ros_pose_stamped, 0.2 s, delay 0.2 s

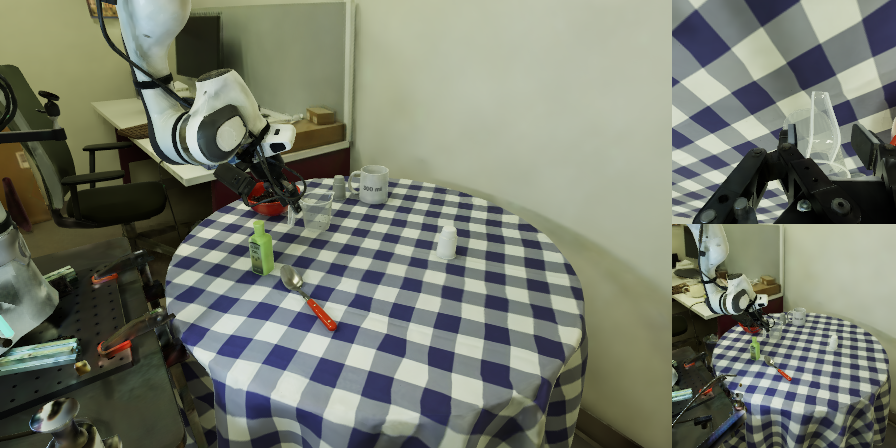R 544 91 82, 42 4 -91, -9 100 0, 53. Camera 183 -642 468, 49 73 -47, 83 -56 0
pose: {position: {x: 0.5444, y: 0.0913, z: 0.0819}, orientation: {x: -0.041, y: 0.976, z: 0.011, w: 0.214}}
gripper: {position: 0.0526}

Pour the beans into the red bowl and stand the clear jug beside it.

pose: {position: {x: 0.5412, y: 0.0907, z: 0.0959}, orientation: {x: -0.042, y: 0.976, z: 0.011, w: 0.213}}
gripper: {position: 0.0601}
